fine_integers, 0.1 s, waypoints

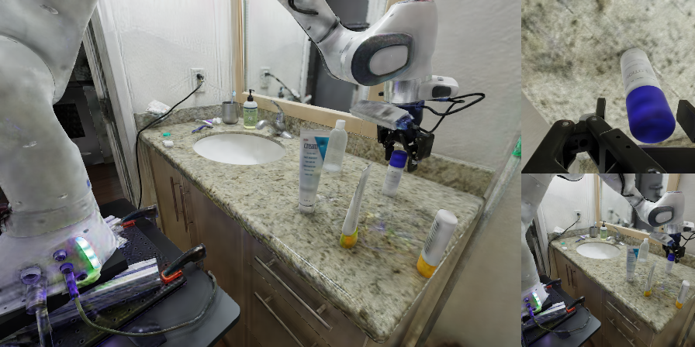R 635 -395 89, 22 -13 -97, 50 87 0, 71. Camera -22 -512 330, 66 60 -44, 68 -73 2
63473,-39465,8945,7465,27889,-965,7074

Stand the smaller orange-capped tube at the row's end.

62049,-39404,12929,7446,27917,-914,7070
